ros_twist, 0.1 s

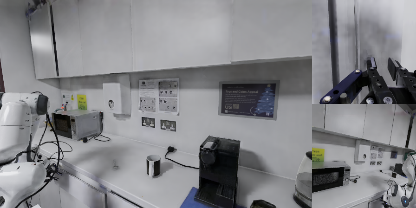R 314 396 -95, 71 -15 -68, -69 -3 -72, 27. Camera -100 -776 551, 80 58 -13, 58 -81 -2

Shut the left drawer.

twist: {linear: {x: 0.028, y: -0.001, z: 0.000}, angular: {x: 0.00, y: 0.00, z: 0.00}}
gripper: {position: 0.026}
